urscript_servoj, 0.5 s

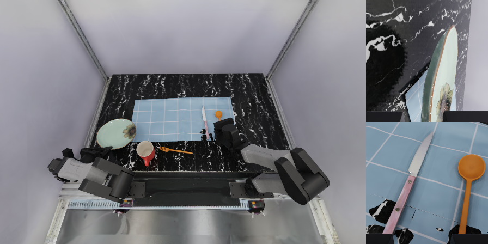R joints 29 77 20 18 7 6, 278 -171 12, 74 27 -61, 34 -94 0, 15. L joints 74 61 31 -52 59 -9, 174 371 107, 84 -18 -52, 51 -9 86, 6. Camera -116 9 853, 51 1 -86, 0 -100 -1
servoj([0.5126, 1.3363, 0.3507, 0.3214, 0.1274, 0.0965]) # right
rq_move(204) # right
servoj([1.2868, 1.0714, 0.5330, -0.9040, 1.0229, -0.1637]) # left
rq_move(235) # left

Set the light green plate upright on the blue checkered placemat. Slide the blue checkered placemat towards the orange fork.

servoj([0.5102, 1.2353, 0.3944, 0.1936, 0.1337, 0.0957]) # right
servoj([0.6002, 0.9628, 0.7083, -0.7049, 0.8972, -0.7196]) # left
rq_move(255) # left
